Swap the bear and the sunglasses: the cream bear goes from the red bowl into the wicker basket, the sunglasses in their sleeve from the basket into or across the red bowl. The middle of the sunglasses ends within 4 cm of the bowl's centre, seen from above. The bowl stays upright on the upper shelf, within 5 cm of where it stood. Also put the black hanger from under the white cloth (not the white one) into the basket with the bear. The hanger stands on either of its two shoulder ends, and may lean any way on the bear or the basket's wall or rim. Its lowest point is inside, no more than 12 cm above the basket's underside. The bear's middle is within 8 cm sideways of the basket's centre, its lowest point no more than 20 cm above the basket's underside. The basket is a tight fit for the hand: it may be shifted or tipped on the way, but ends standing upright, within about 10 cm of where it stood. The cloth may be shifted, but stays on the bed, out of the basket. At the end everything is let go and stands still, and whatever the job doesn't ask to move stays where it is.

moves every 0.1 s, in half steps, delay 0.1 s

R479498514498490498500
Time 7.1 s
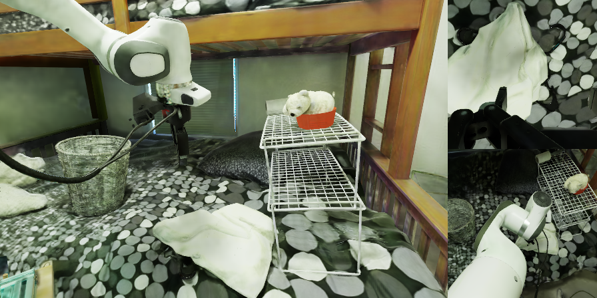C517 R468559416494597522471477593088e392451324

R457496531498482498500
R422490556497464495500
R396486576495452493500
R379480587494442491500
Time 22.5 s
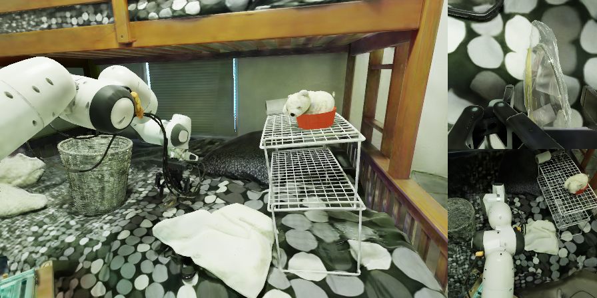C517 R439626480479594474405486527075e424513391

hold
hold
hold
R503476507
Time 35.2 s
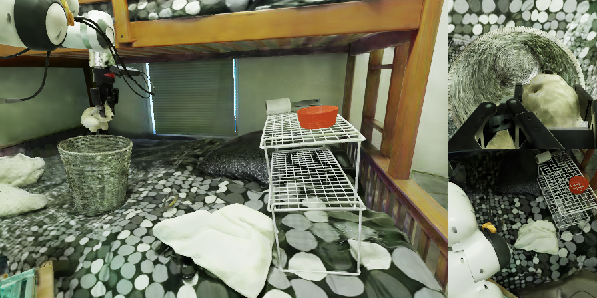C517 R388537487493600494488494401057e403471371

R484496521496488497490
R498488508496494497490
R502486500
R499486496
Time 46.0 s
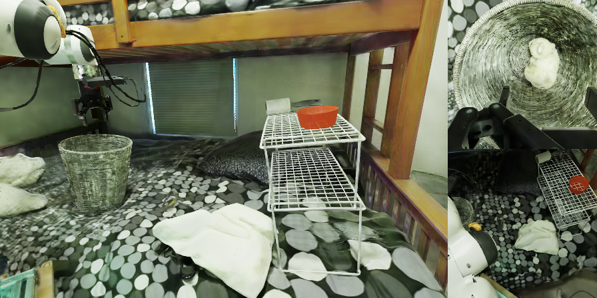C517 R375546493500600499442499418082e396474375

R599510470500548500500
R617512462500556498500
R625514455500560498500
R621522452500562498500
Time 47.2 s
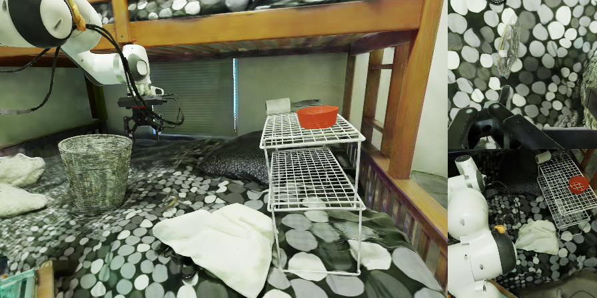C517 R425567483501600494400500491082e408473371

R556664505490538498500
R553660508490534498500
R552654514491532496500
R545624519493526497500
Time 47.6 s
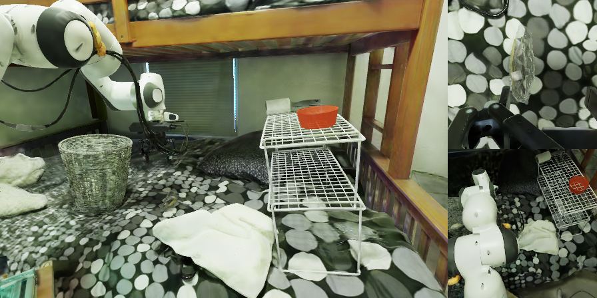C517 R434591481498599488401499512082e412482379

R537596519495520495500
R523556519497510495500
R513526517499504496500
R508508514
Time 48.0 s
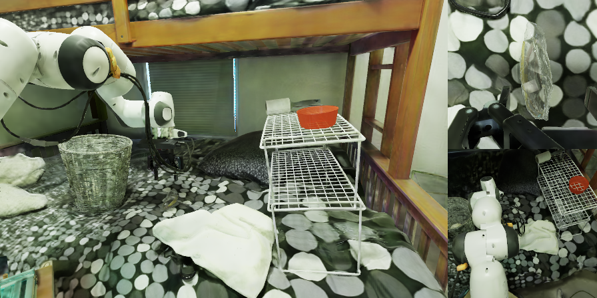C517 R438606482497599485402500522082e415491385

R506500509
R507500503
R506504501
R504506499
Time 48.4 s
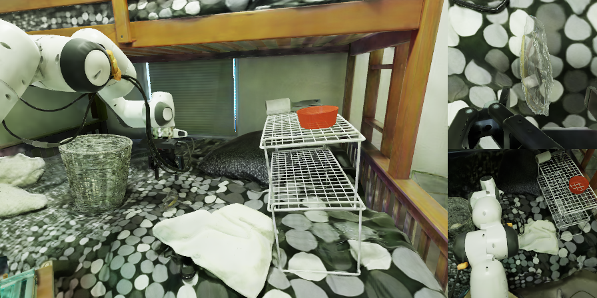C517 R439606484497599486403500522082e416493385

R502506498
hold
hold
hold
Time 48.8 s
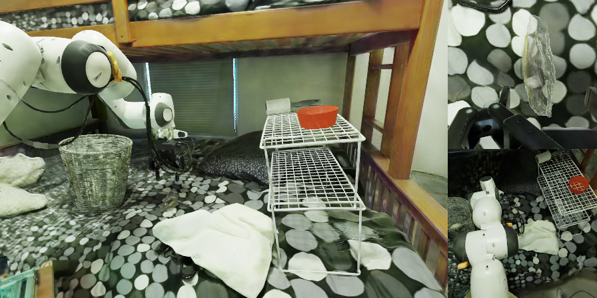C517 R439607484499599485402502522082e416493386

hold
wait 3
R501524494
R503548493
R504572489
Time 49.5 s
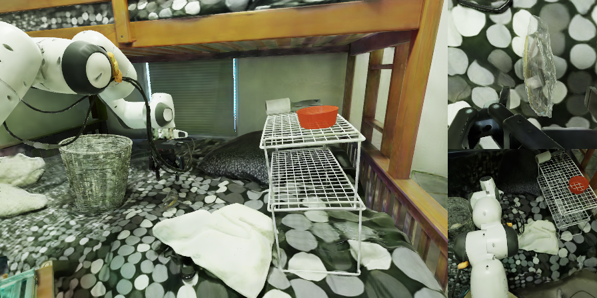C517 R440607484498599484402502522082e416494386

R508582491
R509572494
R509560494
R509548496506502499500
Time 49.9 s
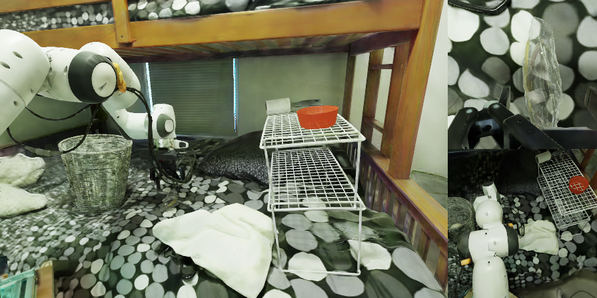C517 R439618482498598483402502522082e417498388

R509538498506502499500
R507532497
R507528495
R507518495
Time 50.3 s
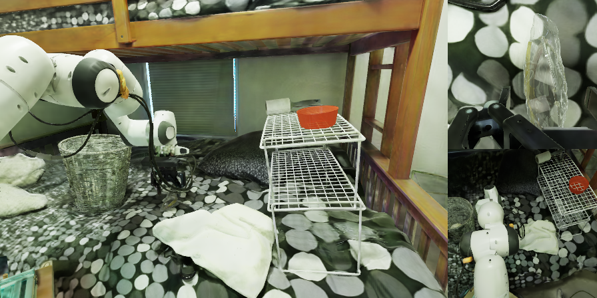C517 R439624482498599483403501522082e417501389

R507518495
R507518495
R507520495
R507520495
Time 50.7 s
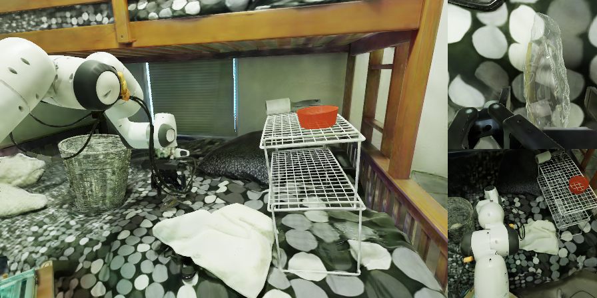C517 R439626481498599483403501522082e418502390

R507516495
R507512495
R507508497
R507504497
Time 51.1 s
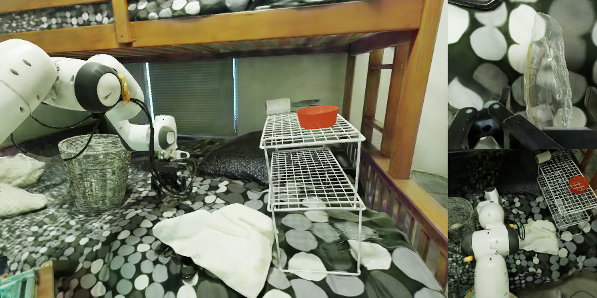C517 R439628481497599483403501522082e418503390

R507504497505500497460
R507504497505500497460
R505502495502500498460
R501498494502500498460
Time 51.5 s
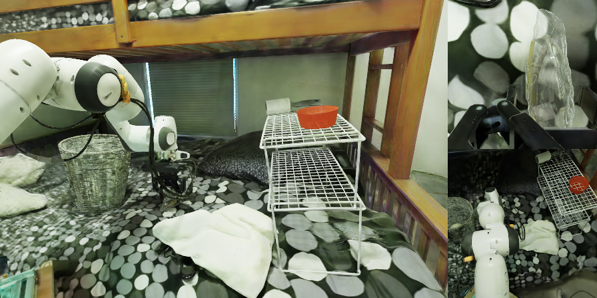C517 R440628482498599485403502522065e418503390

R501494494500500500460
R501492496500500500460
R499492496500500500460
R499494496500500500460
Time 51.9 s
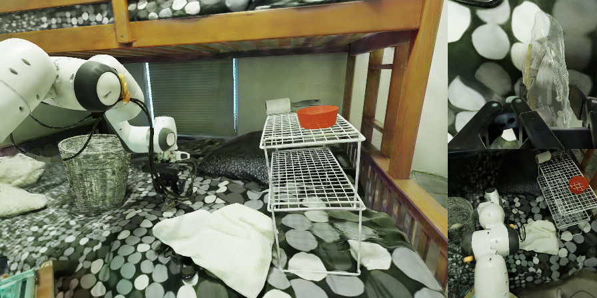C517 R440628481499599485403502522048e418503390

R498496498500500500460
hold
hold
hold
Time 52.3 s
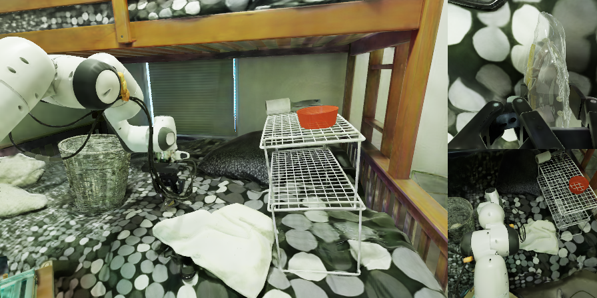C517 R440628481499599485403502522047e418502389

R500472498
R501446496
R504406489
R506376479
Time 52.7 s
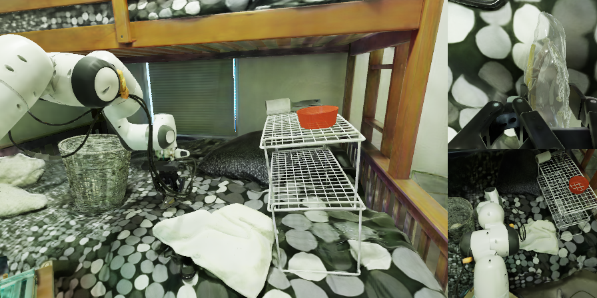C517 R441625481499599486403502522047e417499388

R513356464500504502490
R519348455502506502490
R532350441504510503490
R541356433506512501490
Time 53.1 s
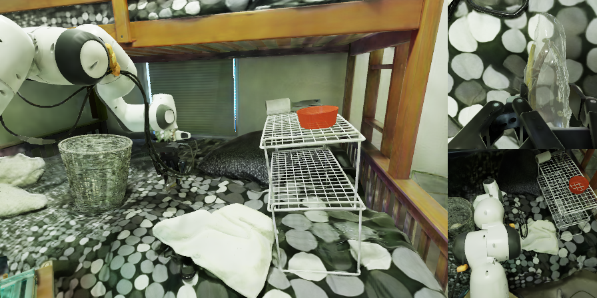C517 R446604479502599489403505525047e416487381

R555362425510514502490
R562366420512516500490
R568366419512516500490
R570368422515516499490
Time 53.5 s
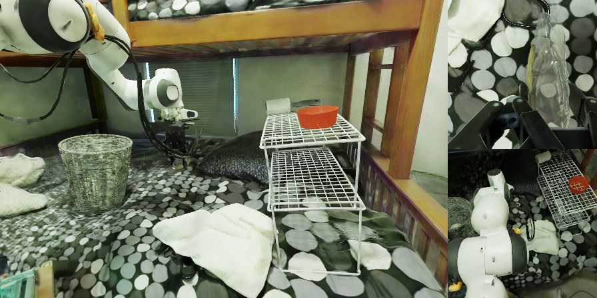C517 R457583470504600494406506534047e416473369

R571368426515516499490
R572370430516514499490
R578374434517514497490
R583378437517514497490
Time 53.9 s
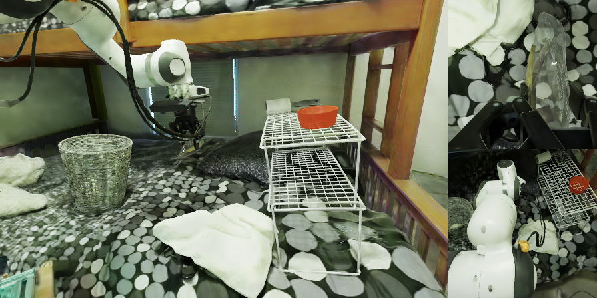C517 R471563459508600501411506545047e413464356

R591384442517514497490
R598390448517514497490
R607398453519514498490
R616402459519514498490
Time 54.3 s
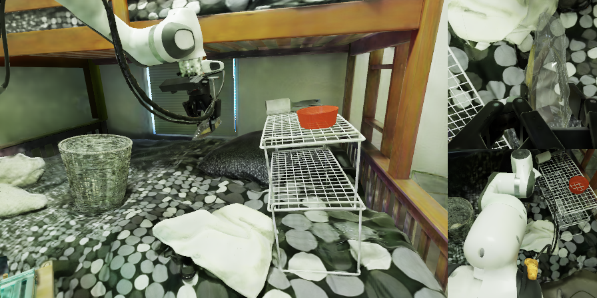C517 R488545449513599509417506556047e411458346

R628408470519514498490
R636412479519514496490
R645420487519514496490
R654428495519512496490
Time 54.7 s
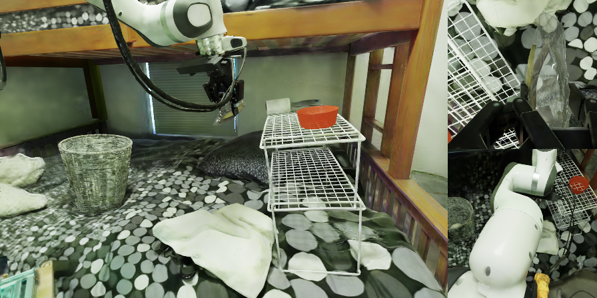C517 R507530439519597516425504566047e412457342

R662438503519512496490
R671448511520512494490
R678458516520512494490
R684464519520512494490
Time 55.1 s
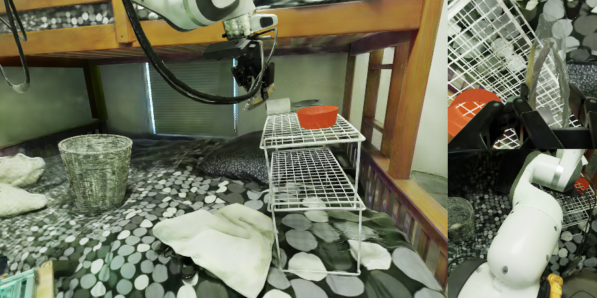C517 R529520433525594523433500574046e418460343

R685468523520512494490
R685472525518512493490
R654480528515508495490
R623486530511504496490
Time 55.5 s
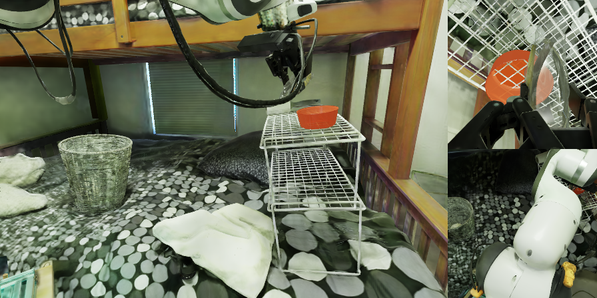C517 R554514430532590528442495581046e431468348

R577492533508498500490
R542496535506496501490
R520498532504494501490
R509498528502494502490
